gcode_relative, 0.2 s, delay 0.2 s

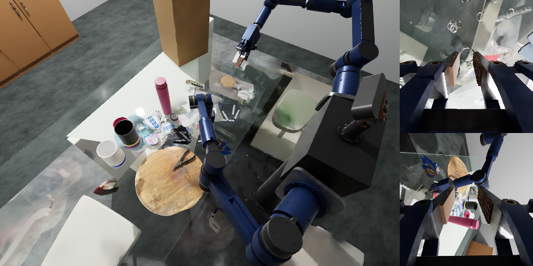R 460 -222 398, 0 88 -48, 23 46 86, 35. L 506 -32 17, 11 -13 -99, 78 63 1, 21. Camera 169 532 1066, 28 -42 -86, -83 -56 0

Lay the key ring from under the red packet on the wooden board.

T1 G91 G1 X0.0 Y0.0 Z0.0 A0.0 B0.0 C0.0 S36.0
T2 G91 G1 X-1.0 Y-1.0 Z3.8 A0.0 B0.0 C-0.2 S15.3
